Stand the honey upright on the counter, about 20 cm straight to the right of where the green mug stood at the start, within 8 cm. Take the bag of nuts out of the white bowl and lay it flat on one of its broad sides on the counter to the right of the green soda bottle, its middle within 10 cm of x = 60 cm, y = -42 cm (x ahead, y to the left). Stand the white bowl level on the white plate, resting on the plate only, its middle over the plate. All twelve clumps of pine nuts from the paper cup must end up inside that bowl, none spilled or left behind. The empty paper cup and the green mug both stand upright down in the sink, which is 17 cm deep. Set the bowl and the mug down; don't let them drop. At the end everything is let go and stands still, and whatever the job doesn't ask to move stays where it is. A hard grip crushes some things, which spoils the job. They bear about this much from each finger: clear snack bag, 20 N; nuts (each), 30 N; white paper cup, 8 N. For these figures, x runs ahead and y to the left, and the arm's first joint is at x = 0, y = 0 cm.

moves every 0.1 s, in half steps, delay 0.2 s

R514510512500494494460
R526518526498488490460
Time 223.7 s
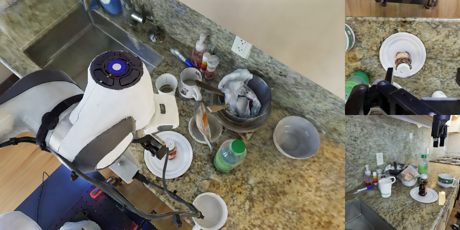C569 R483655288498600497422500563088e408571199

R547534549496478480460
R565546565494470474460
R581560583492462468466
R593570595491456464476
R601574605489452462486
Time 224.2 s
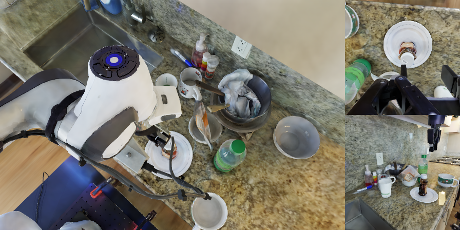C569 R491660296510599497416510554044e413569205

R604574611489450462500
R604568609491452464500
R603562605490456466500
R591550589492464470500
R579540579494472474500
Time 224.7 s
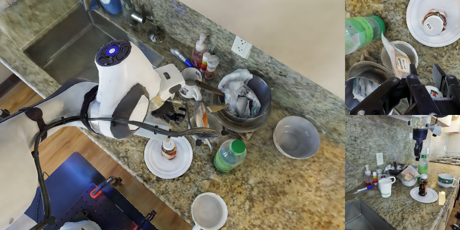C569 R507674314535594498410535526030e425567221

R559526563498482480500
R545516549500488486500
R530504532500494490500
R520496520502498494500
R514492514
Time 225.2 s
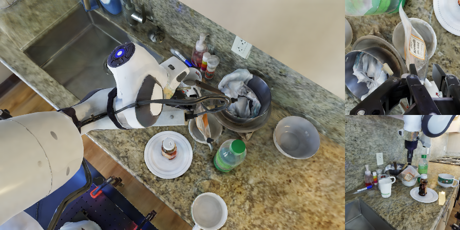C569 R517681323546589501412545512030e434568232

R512490510
R512492510
R512492508
R510494508
R506498506
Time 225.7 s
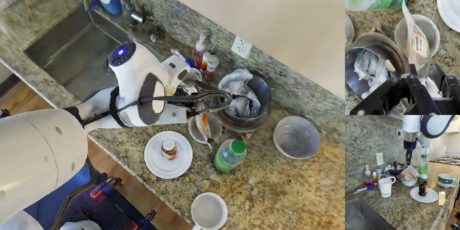C569 R518680324547588502412546512030e435568233

R502500504
hold
hold
hold
hold
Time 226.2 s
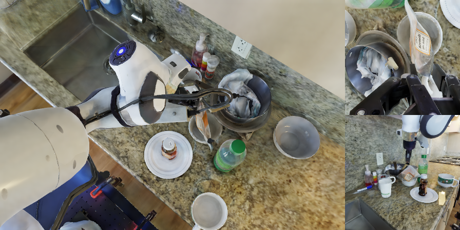C569 R519680325547588502412547513030e436568234

hold
R510514492500490500500
R522526486500482500500
R530548484498480500500
R534562482496482502500
R534572488496488502500
R534574494498492504500
R530562500498494502500
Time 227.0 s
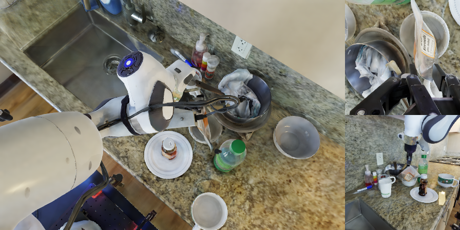C569 R524687324548588506412547506030e440569236

R528548504
R520526506
R512512504
R508500502500500500471
R506496500500500500471
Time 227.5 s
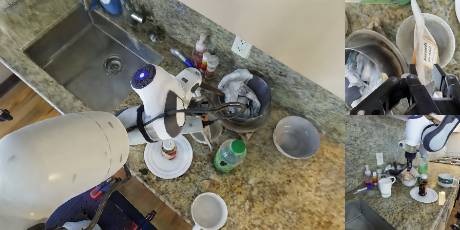C569 R527696324546588506411546504030e446572241

R504496498500500500474
R504498496500500500485
R502498496500500500495
hold
hold
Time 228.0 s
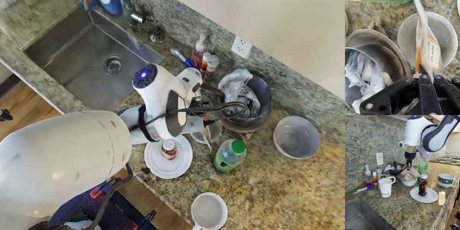C569 R528696324547588506412546504002e447572241

hold
hold
hold
hold
hold
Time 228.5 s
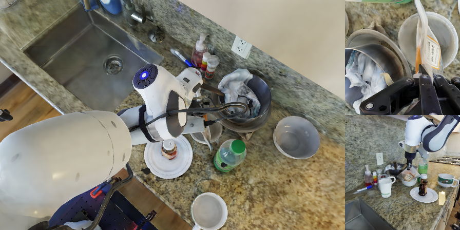C569 R528696324547588506412547504002e447572241

R496482498
R492466496
R486438494
R482414492
R478406486
R474410484
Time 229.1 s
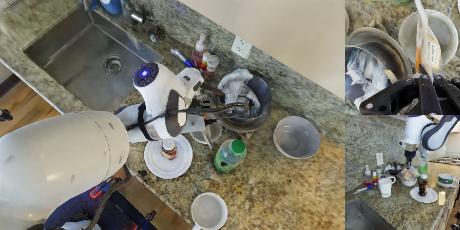C569 R528691325546589508411546504002e444571239

R474432482
R476452480
R480474482
R484486484
R486492486
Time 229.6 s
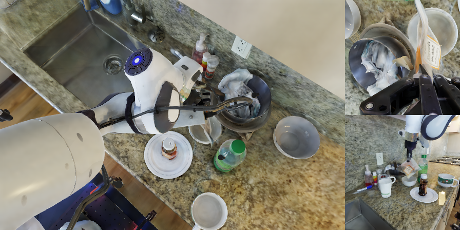C569 R526679325547588508412547505002e438569234

R488494488
R488494490
R488492490
R490492492
R494494492
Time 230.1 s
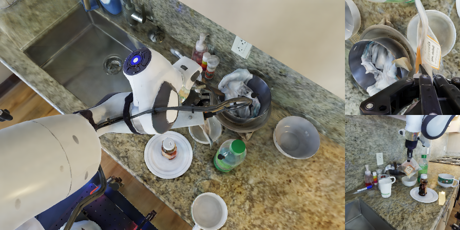C569 R525679324546588507411546504002e437568233

R498496494
R502500494
R504502498
R504502500
hold
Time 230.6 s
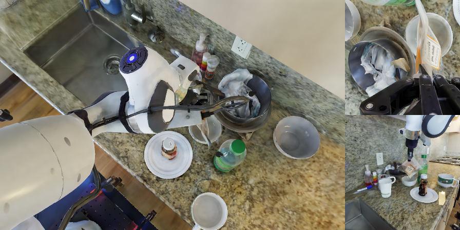C569 R524678323547588506412546504002e436568232

R502502504
R502502504
R502502504
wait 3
R496482492500502506498
R490462480500502510498
R481426458496504518498
R475392438494506524498
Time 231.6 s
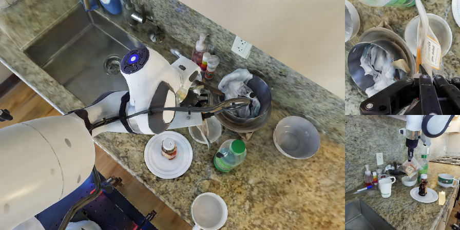C569 R524678322544590506410544504002e434568230

R469364416494508532498
R465350401495510536498
R478362382497514542498
R492382366501518546498
R522426354505526546498
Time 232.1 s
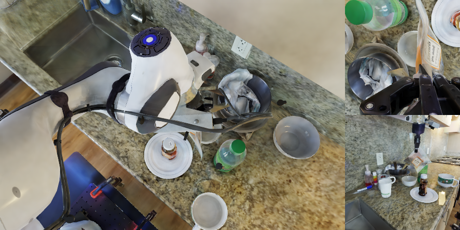C569 R519656307525597500404525509002e426567221

R548460349507530544498
R568492347507534542498
R576508347507536540498
R584516353509540540498
R592520359509540540498
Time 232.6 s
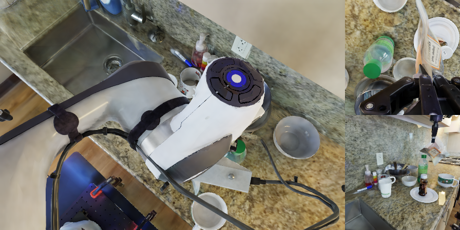C569 R526647277498600503404497528002e426567214

R608532376511546538498
R624542388513552538498
R639558416515558536498
R649572438515560536498
R656584466516562532498
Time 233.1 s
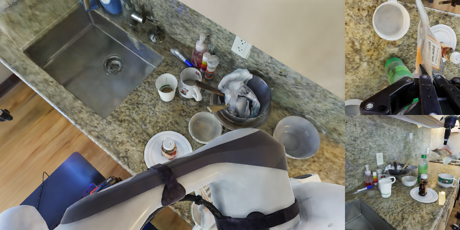C569 R542652253479596520421471553002e441569219

R660594486514562530498
R662598502514564528498
R660598510514566528498
R658598512514568528498
R656596510514568530498
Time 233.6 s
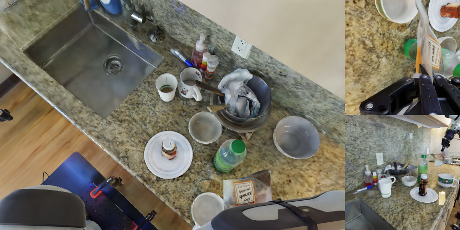C569 R568668250477586545452450572002e468579227

R652604508518566530498
R648612506522564530498
R632632496530556528498
R618648488536550525498
R592654477538538521498
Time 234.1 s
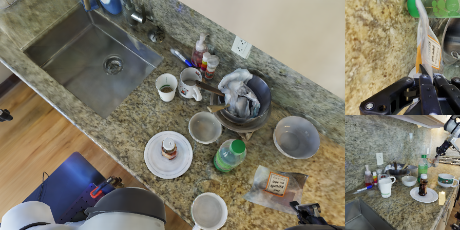C569 R594686252488574567490432573002e489598226

R572652473538530517498
R552628479530518512498
R536606489522510508498
R524584498512504506498
R514570506506500506498
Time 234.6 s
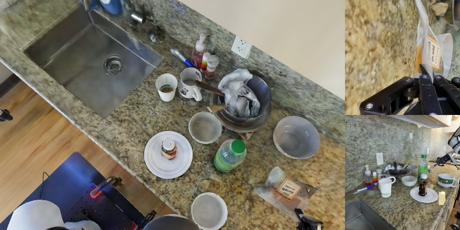C569 R605712246499555584509417555002e502620217

R508556510502498506498
R506550510
R504536506
R500528502
R498526500496498504498
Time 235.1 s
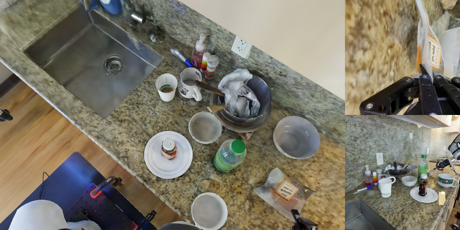C569 R607720247499551586510415551002e505629214

R496524500496498506498
R496524500496498506534
R496524500496498506534
R496522500496498506531
R496516500496498506521
